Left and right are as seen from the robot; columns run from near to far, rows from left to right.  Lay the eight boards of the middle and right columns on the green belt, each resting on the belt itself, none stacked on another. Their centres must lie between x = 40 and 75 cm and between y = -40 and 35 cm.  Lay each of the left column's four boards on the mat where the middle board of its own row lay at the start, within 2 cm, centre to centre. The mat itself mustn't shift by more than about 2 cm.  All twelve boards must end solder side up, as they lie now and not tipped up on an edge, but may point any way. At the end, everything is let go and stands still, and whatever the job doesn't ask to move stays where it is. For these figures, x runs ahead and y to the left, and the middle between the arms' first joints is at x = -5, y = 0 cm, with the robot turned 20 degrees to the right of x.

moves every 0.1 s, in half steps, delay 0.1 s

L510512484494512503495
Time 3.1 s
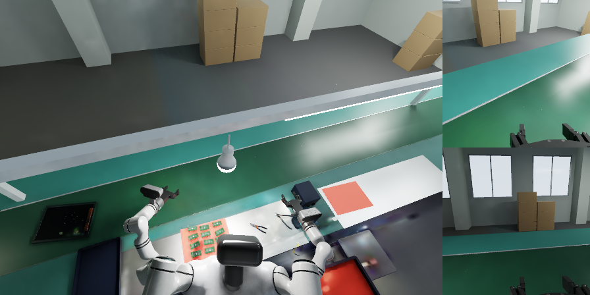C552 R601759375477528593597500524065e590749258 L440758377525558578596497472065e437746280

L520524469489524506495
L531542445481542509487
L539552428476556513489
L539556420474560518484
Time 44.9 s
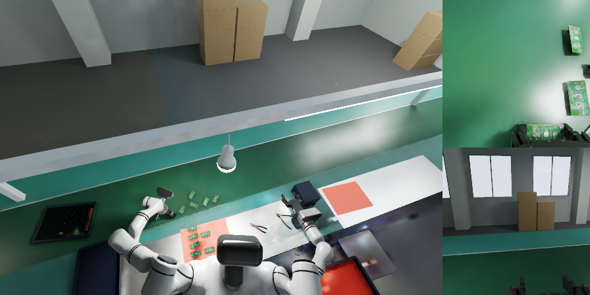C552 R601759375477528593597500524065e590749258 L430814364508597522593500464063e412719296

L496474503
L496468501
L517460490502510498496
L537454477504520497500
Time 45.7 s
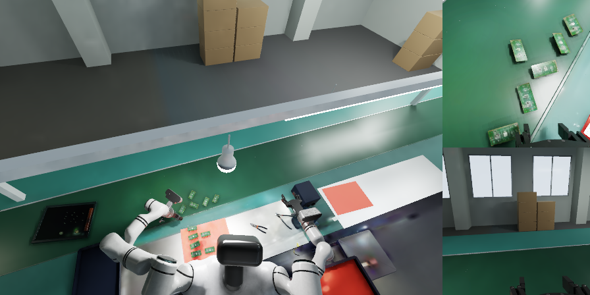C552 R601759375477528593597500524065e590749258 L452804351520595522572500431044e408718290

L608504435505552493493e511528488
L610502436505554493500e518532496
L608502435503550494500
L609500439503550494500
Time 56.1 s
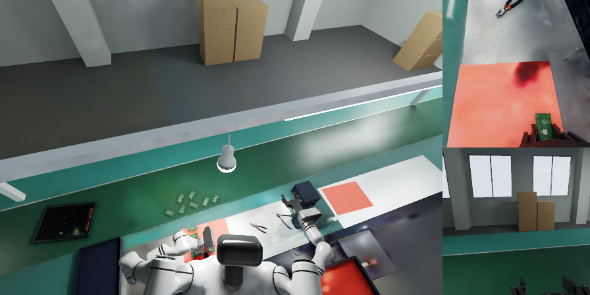C552 R601759375477528593597500524065e590749258 L495807312537593509524500403027e420737278

L502470502
L500490500
hold
hold
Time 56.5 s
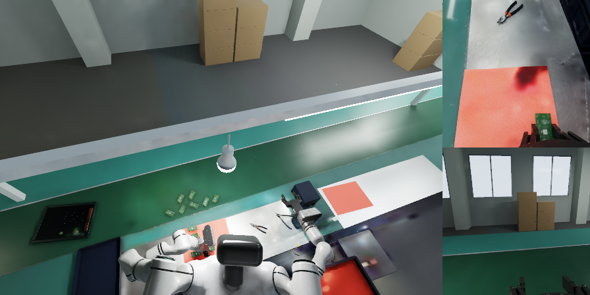C552 R601759375477528593597500524065e590749258 L495804312537593509524500403027e419735279

hold
L486498516500494500490
L468498535500488500490
L438500563500476500490
L418500582498468500490
L404500596498462502490
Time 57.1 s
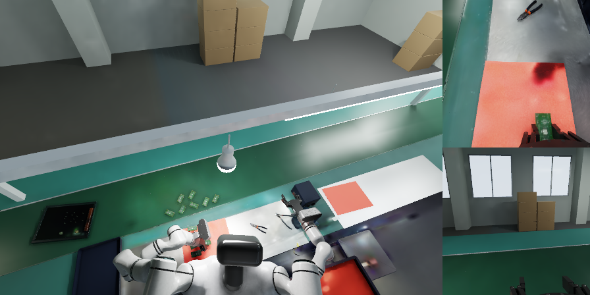C552 R601759375477528593597500524065e590749258 L482804326534593515542500409027e415732279

L404496598500462502490
L404496598502464500490
L406496598500464500490e494490513
L404496598500462500490e501494524
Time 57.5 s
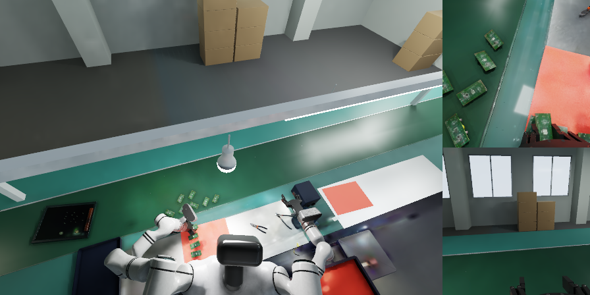C552 R601759375477528593597500524065e590749258 L464804344529593523562500421027e412728281

L410496597500464500490
L408496597500464500490
L409492601502464500490
L411494601502464500490
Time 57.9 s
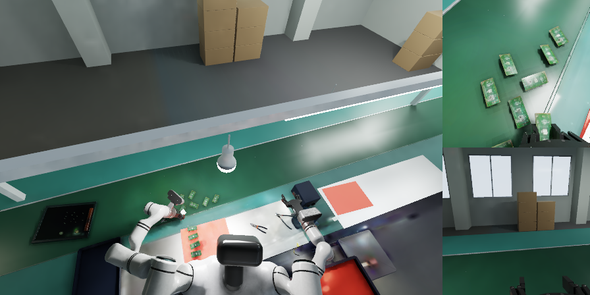C552 R601759375477528593597500524065e590749258 L445803363522593530581500441027e413726289

L411496603500464500490
L424518591500466500490
L438540579502470500490
L473550540502484498490e539514535
